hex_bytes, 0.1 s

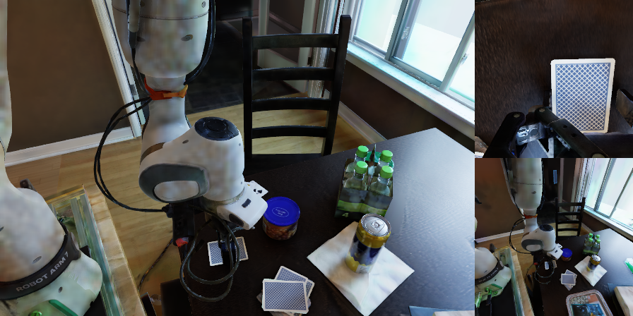R -45 615 394, -1 100 0, -16 0 99, 70. Camera 623, -2 65 76, 100 3 0

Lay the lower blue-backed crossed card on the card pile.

8007FF806800800800650
